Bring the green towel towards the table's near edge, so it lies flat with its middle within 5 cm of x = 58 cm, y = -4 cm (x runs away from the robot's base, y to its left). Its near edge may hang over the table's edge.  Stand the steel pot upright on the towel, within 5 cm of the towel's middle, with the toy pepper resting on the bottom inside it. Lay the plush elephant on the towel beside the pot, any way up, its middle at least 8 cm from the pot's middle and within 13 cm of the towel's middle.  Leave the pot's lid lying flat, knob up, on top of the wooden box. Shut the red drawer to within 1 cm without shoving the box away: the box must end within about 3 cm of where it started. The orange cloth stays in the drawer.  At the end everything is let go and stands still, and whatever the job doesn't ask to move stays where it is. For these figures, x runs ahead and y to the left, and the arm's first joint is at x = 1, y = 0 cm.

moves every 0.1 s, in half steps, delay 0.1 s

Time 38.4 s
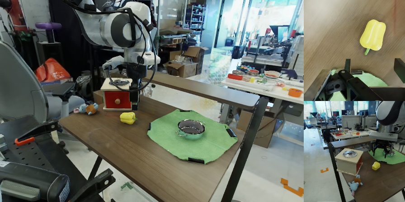C524 R485573403498600500504501600072e431435329

R480496511500524496500
R486496511501524494500
R491496511502526494500
R493496512502526494500
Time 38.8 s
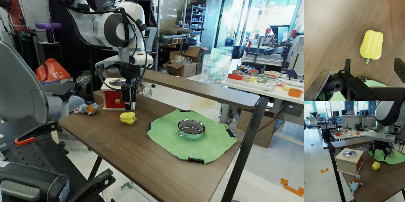C524 R480573404498600499514501599072e428434330

R493496512502526496500
R492496514500526496500
R496496514500522496500
R501496513501514494500
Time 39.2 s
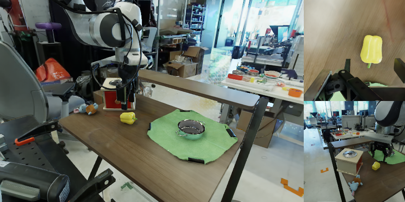C524 R477574404498600499525501597072e426433331

R506496511501510494500
R509496510502508494500
R510496511502506496500
R510494511502506496500
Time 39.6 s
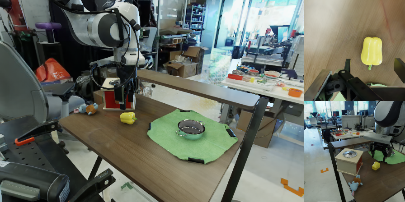C524 R477574404498600499528501596072e425433331

R509496510
R504498511
R502500510
R503502508
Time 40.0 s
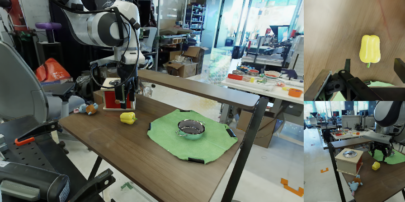C524 R477573405500600500530500595072e424433331

R504502506
R505502504
R503502503
R504504502
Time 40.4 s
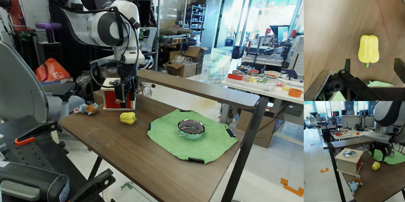C524 R478572405500600500530500595072e424433331

R502504501
R502506501
R500506500
R500506500
R500504500
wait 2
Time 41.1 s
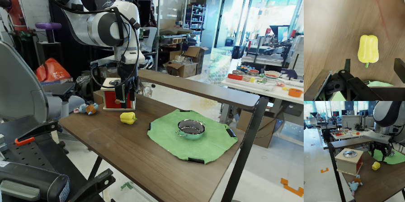C524 R478573405500600500530500595072e424433332

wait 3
R501516498
R500530500500502500500
R500546500
R501552503500504500500
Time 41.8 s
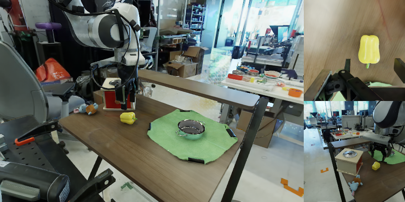C524 R478575405500600499531501595072e425434332

R503552508
R504538511
R505530513
R503524512505504498500
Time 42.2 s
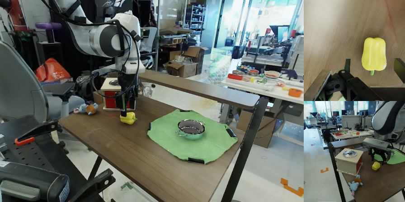C524 R478582404499600498531503595072e426439335

R503522512505504498500
R502522512505504498500
R502518512505504498500
R502518512
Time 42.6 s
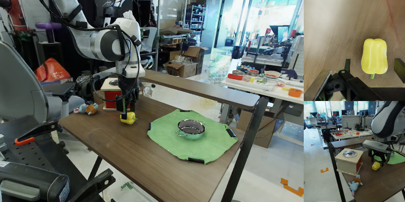C524 R478585404499600498532502595072e426441336

R500518511
R500514509
R500510509
R502506510
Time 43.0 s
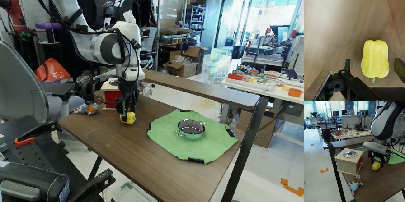C524 R478587404499600498532502595072e427443336

R502502510
R500502509
R499502506503502499460
R498502504503500499460
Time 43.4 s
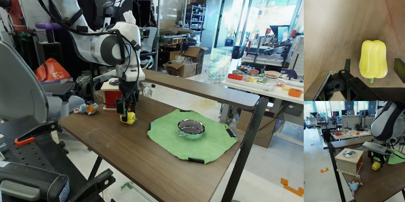C524 R478587405500600499533501594071e427443336

R499502502500500500460
R500500500500500500460
R501500498500500500460
R499500497498500499461
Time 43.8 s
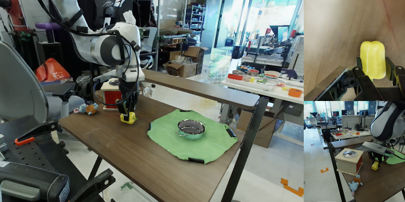C524 R478587406500600500534500594040e427443336

R499500497498500499461
R499500497498500499461
hold
hold
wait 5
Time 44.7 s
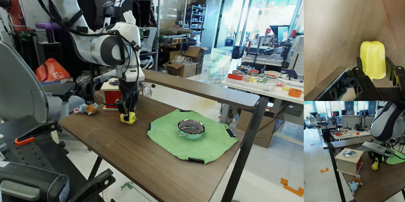C524 R478587406500600500534500594040e427443336

hold
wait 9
R499476497
R501452498
R514418493500496500490
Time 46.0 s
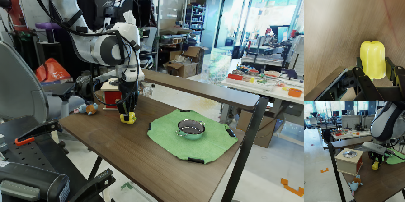C524 R478587406500600499534501594040e427443336

R526386491502492501490
R547392481502492501490
R563410471503490503490
R575434463503490503490
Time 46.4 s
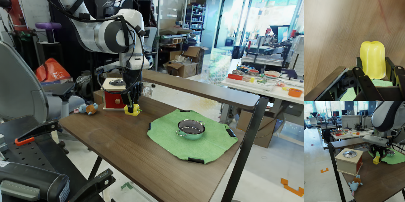C524 R484576405502600499532501595040e427438334

R559460469503490503490
R562474472503490503490
R567482481503488503490
R579484484503488503490
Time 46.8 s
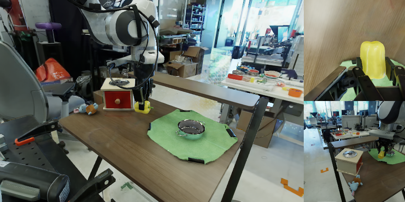C524 R494571399501600498530501595040e431435330

R569486493504490502490
R575492493504490502490
R581498494504488502490
R591500491504488502490
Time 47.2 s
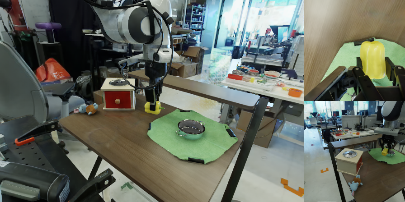C524 R505570395501600498528502596040e435436328

R578500497504490502490
R580500496506490502490
R584500497506488502490
R592500494506488502490
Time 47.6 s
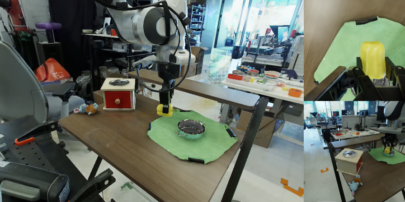C524 R516570391501600498525502597040e440440326

R576500500506488502490
R579510499506488502490
R581520500506488502490
R582526501506488501490
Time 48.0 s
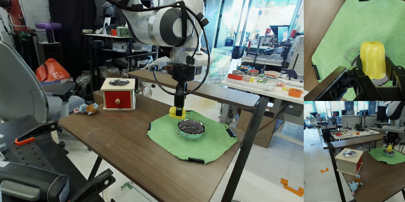C524 R527570387500600497522502597040e446445324

R569540506506488501490
R552546510506490501490
R537546516506490502490
R527538518506492502490
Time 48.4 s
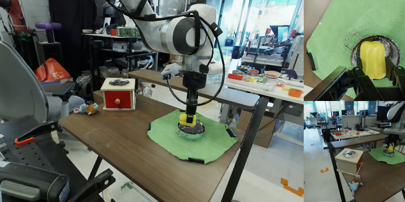C524 R535576384500600497520502598040e450452324

R520530520506492501490
R517522521506494501490
R515516520506494501490
R514514517506494501490
